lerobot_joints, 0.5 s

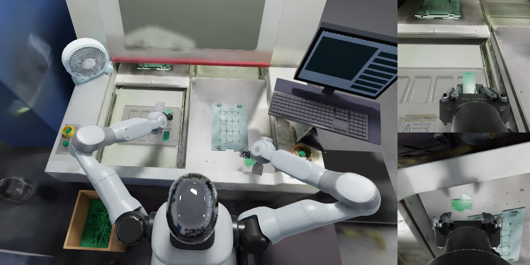R joints -86 -34 47 128 -17 16 -48, 394 -275 126, 32 -2 -95, 19 98 5, 84. L joints 130 53 -77 -91 -140 7 -35, 668 188 73, 63 -5 -78, -3 -100 4, 33. Camera -104 -18 1301, 47 1 -88, 4 -100 1
{"right_j1.pos": -85.8, "right_j2.pos": -34.0, "right_j3.pos": 46.5, "right_j4.pos": 128.4, "right_j5.pos": -16.6, "right_j6.pos": 16.4, "right_j7.pos": -48.4, "right_grip.pos": 83, "left_j1.pos": 129.9, "left_j2.pos": 53.4, "left_j3.pos": -76.8, "left_j4.pos": -91.3, "left_j5.pos": -139.9, "left_j6.pos": 7.3, "left_j7.pos": -35.2, "left_grip.pos": 33}

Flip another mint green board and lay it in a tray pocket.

{"right_j1.pos": -88.8, "right_j2.pos": -35.2, "right_j3.pos": 45.5, "right_j4.pos": 127.7, "right_j5.pos": -18.5, "right_j6.pos": 14.2, "right_j7.pos": -47.5, "right_grip.pos": 84, "left_j1.pos": 131.5, "left_j2.pos": 54.9, "left_j3.pos": -76.4, "left_j4.pos": -90.0, "left_j5.pos": -139.9, "left_j6.pos": 6.6, "left_j7.pos": -36.2, "left_grip.pos": 0}
